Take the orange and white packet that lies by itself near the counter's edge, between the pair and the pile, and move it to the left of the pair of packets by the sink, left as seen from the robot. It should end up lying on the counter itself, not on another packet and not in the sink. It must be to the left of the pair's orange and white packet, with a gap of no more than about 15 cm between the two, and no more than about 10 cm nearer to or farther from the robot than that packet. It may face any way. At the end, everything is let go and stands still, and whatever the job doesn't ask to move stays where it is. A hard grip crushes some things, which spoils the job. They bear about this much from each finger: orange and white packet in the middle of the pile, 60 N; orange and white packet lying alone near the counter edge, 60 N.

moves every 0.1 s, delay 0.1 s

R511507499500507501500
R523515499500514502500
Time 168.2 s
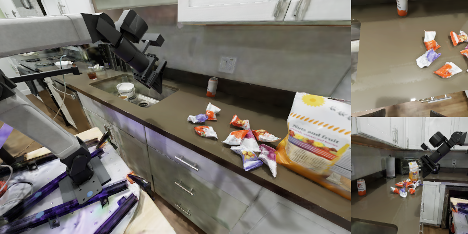C534 R478553377554570546567498425073

R538526498500523503500
R551538496498531505500
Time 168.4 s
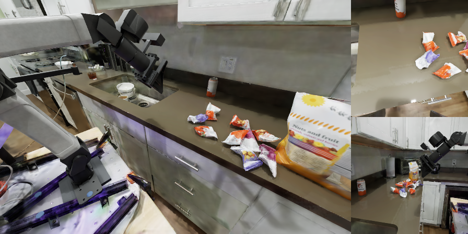C534 R479552378555569546565499424073

R558545494498536506500
R559546493498538506500
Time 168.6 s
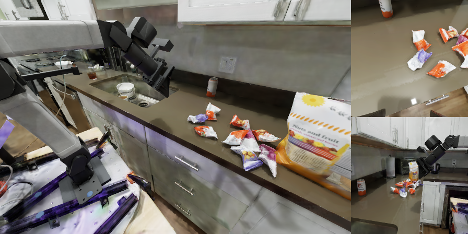C534 R488558377560571536552500415073

R559541493500539504500
R559536493501539502500
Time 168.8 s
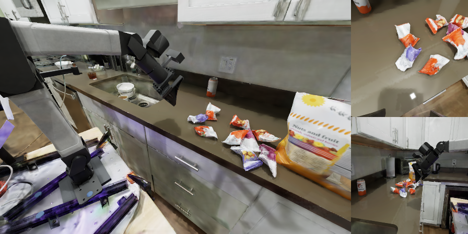C534 R496566376562575524537499407073

R558537492501539502500
R556540491500540502500
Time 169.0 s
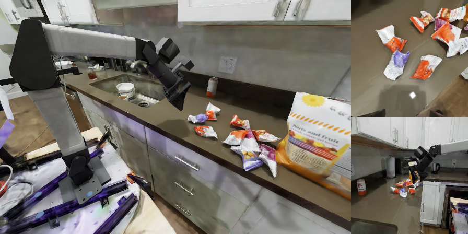C534 R505571376564576513520500402073

R549540490499537503500
R540540488498533503500
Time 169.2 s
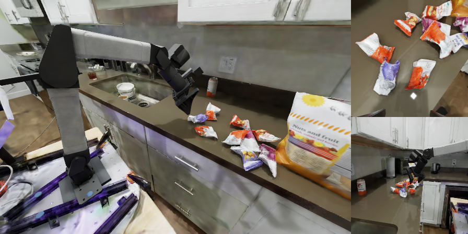C534 R512575376565576504506500400073

R525536485498527504500
R514532484497522505500
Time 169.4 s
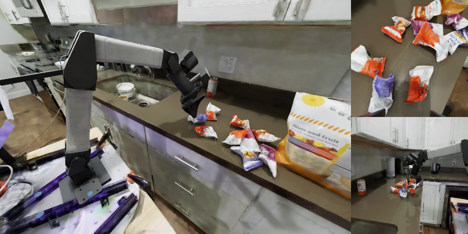C534 R520579376565576495490502400073

R504526485496515506500
R499520487496510506500
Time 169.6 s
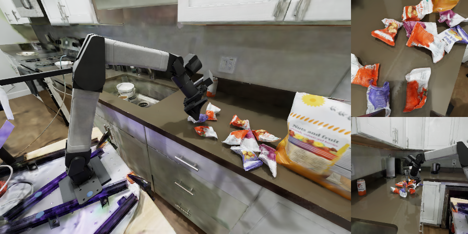C534 R524583375564576488478503402073

R495518489495506505500
R495518489495505505500
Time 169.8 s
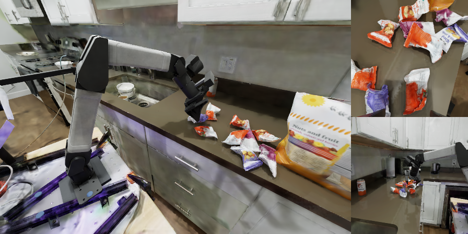C534 R525583375564576487475504403073

R495518489495504505500
R494518490495504506500
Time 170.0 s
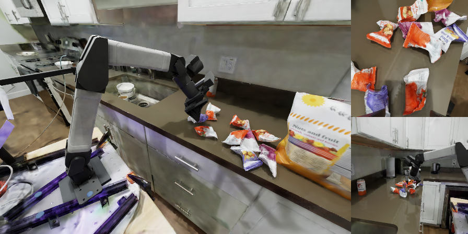C534 R525583374564576486474503403073

R495517491495503506500
R496513493496502505500
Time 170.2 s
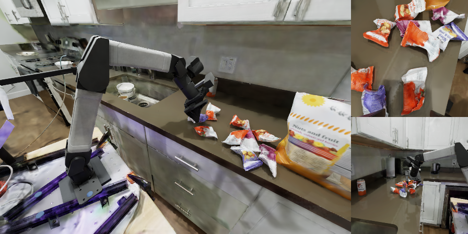C534 R524585373562577483473501404073

R498506496
R500498499
